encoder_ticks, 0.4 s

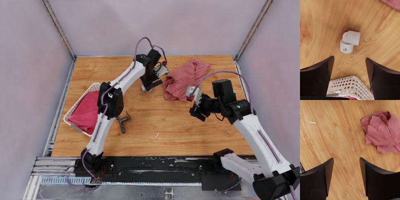R joints 18 56 57 -51 -27 -47, 220 -173 209, 40 62 -67, 91 -33 24, 57. L joints -33 138 130 -65 -2 33, 449 57 84, 28 -13 -95, -88 -44 -19, 70. Camera -182 18 953, 52 1 -86, 1 -100 -1
2258,2683,2702,1468,1746,1508,57,1676,3613,3529,1313,2023,2425,70

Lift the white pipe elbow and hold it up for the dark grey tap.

2268,2692,2727,1436,1699,1423,57,1687,3663,3607,1285,2043,2496,70
